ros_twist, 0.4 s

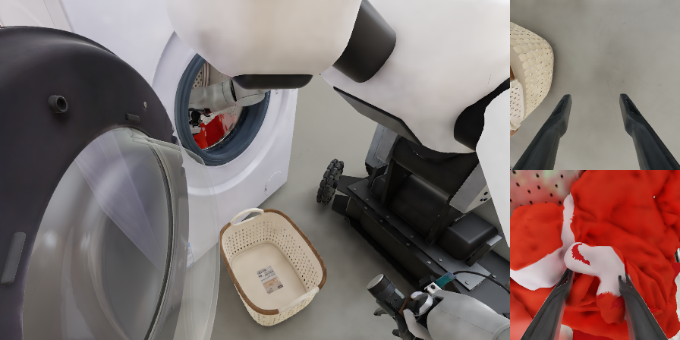R 235 -487 317, 31 -28 -91, 9 -94 32, 34. L -5 174 196, -4 -31 -95, -32 91 -28, 41. Camera 320 233 738, -34 -71 -62, -90 44 0

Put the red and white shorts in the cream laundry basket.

right_twist: {linear: {x: -0.003, y: 0.001, z: 0.029}, angular: {x: -0.01, y: 0.13, z: -0.12}}
right_gripper: {position: 0.000}
left_twist: {linear: {x: 0.000, y: 0.000, z: 0.000}, angular: {x: 0.00, y: 0.00, z: 0.00}}
left_gripper: {position: 0.041}
